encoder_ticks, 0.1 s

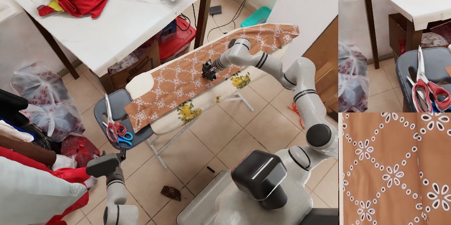R joints 48 76 -107 -65 -118 -78 300, 493 -315 30, 35 0 -94, -92 17 -35, 9. L joints -28 -49 124 108 118 32 -211, 473 244 114, 69 -29 -66, -39 -92 0, 61. Camera 171 223 1034, 27 -26 -93, -68 -73 0
2595,2915,826,1304,704,1165,5465,9,1728,1485,3456,3272,3396,2413,-353,61

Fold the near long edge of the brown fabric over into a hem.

2593,2920,825,1310,700,1170,5464,0,1728,1485,3456,3272,3396,2413,-353,62
